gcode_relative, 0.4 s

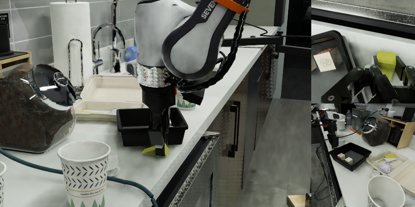R 289 410 20, 18 -5 -98, -96 21 -19, 31. Camera -614 445 385, 96 -2 -28, -2 -100 0

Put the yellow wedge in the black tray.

G91 G1 X27.4 Y8.9 Z70.1 A0.4 B1.0 C-5.9 S0.0
